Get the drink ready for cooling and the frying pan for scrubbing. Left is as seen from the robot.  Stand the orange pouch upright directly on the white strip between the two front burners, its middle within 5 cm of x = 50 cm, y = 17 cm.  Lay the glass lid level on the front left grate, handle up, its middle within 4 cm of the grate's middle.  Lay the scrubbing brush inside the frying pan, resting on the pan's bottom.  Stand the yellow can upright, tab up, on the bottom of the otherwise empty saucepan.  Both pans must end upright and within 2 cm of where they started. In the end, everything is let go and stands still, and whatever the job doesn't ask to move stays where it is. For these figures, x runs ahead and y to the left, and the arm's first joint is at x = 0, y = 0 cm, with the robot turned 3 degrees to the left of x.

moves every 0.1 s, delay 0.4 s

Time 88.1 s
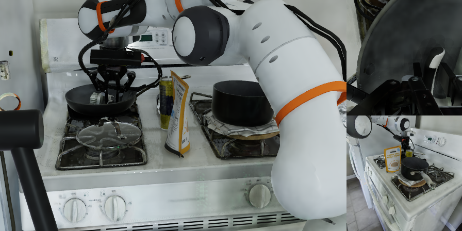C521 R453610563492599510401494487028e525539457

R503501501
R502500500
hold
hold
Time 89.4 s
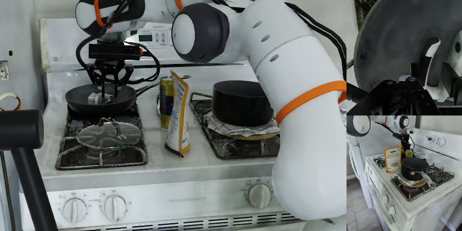C521 R453602564492599514401494485028e525537455

R502497494
R502497494
R502497494
R501496496
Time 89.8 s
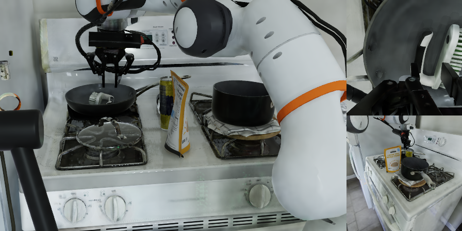C521 R453597563492599514401494485028e526535454

R500496497
R499497498
R499499499
hold
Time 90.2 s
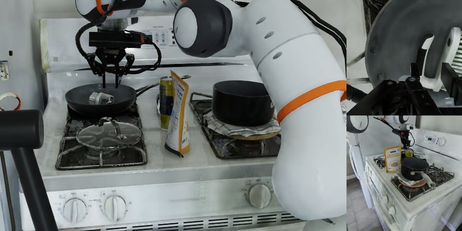C521 R454597562493599512401495485028e526535454

hold
hold
hold
hold
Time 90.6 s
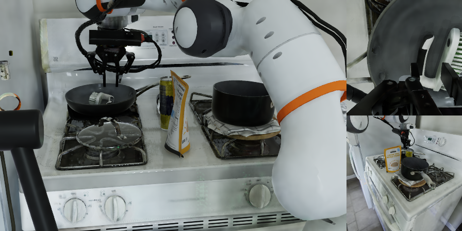C521 R454596562493599512401495485028e526535454

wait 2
R513488496499500499540
R526475492498500498540
R544462486496500497540
R559454481495499497540
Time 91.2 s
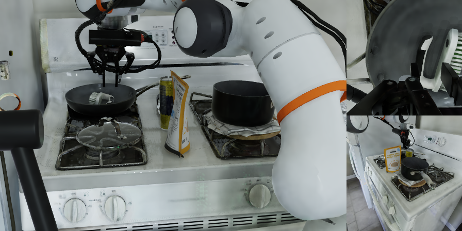C521 R454596562493599512401494485028e526534454

R562461478495499497537
R561472476495499497529
R556484474496499496521
R542494477496499497512
